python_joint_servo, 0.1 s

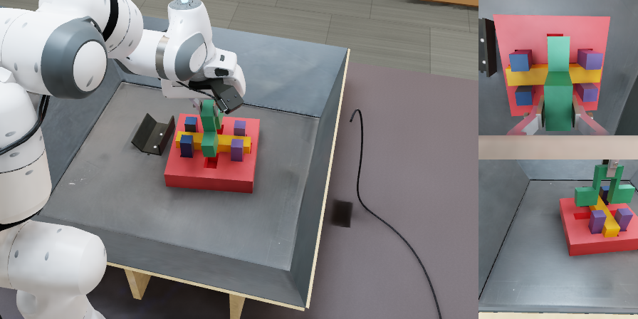R joints 6 16 -16 -122 -4 139 29, 572 -114 180, 2 -11 -99, 17 -98 11, 31. Camera -331 -448 1076, 64 18 -75, 27 -96 0
arm.servo_j([0.106, 0.281, -0.284, -2.121, -0.062, 2.428, 0.509])
arm.gripper.move(0.031)

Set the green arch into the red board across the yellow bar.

arm.servo_j([0.110, 0.308, -0.284, -2.117, -0.068, 2.449, 0.521])
arm.gripper.move(0.000)
